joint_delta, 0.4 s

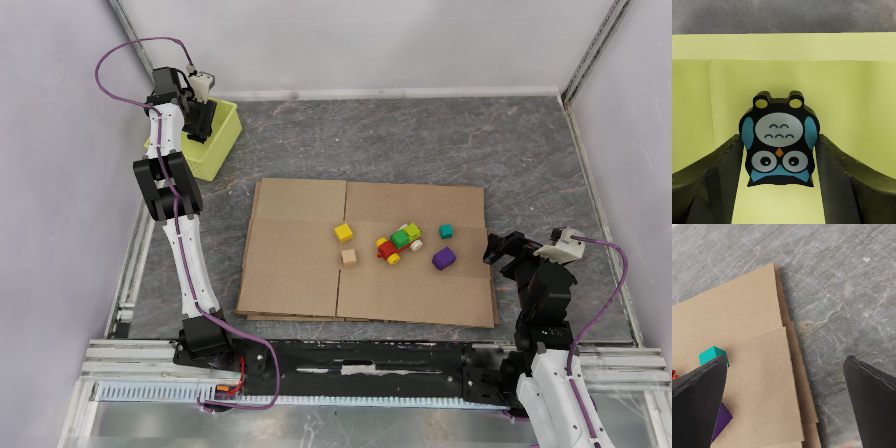R joints 2 34 7 13 3 23, 275 -288 117, 97 -1 -24, -10 -92 -38, 85. L joints 21 153 141 -42 12 32, 590 512 29, 60 0 -80, -20 -97 -16, 51. Camera -166 -6 977, 46 10 -88, 13 -99 -4

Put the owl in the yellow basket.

L499488488500495500459
